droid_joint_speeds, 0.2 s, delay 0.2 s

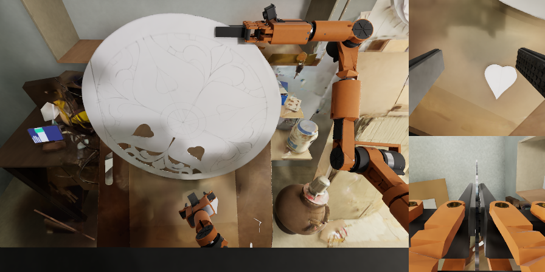R joints 163 -85 -88 -58 92 94 -42, 550 -44 608, 2 100 -1, 99 -2 -14, 2. L joints -74 -115 158 -90 60 92 -88, 377 26 47, 60 11 -79, 47 -85 24, 73. Torso joints 15. Base. Camera 57 -1 789, 66 -1 -75, 0 -100 1

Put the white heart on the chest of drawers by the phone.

[0.08, -0.09, -0.04, 0.19, 0.00, 0.00, -0.13, 1.00, 0.00, 0.00, 0.00, 0.00, 0.00, 0.00, 0.00, 0.00, 0.000, 0.000, 0.000, -0.10]
